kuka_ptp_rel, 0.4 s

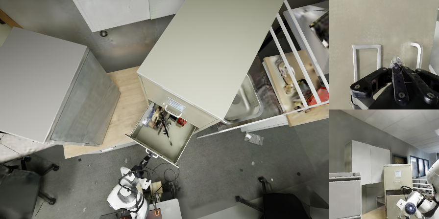R joints -24 -5 14 -142 -110 145 42, 555 -179 284, 59 -66 -46, -34 31 -89, 0. Camera 576 -259 1385, 22 -6 -97, -19 -98 1

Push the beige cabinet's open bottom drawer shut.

PTP_REL {A1 -0.34, A2 1.60, A3 -0.42, A4 1.75, A5 -0.66, A6 0.28, A7 -0.18}
